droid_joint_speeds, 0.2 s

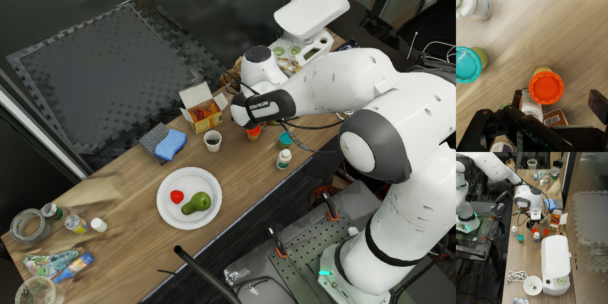R joints 8 14 -7 -130 -1 143 33, 532 10 94, -1 -2 -100, 53 85 -2, 77. Camera 55 379 1046, 40 -23 -89, -50 -87 -1

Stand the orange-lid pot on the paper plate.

[-0.03, 0.03, -0.01, -0.01, 0.02, 0.06, -0.01, 0.08]
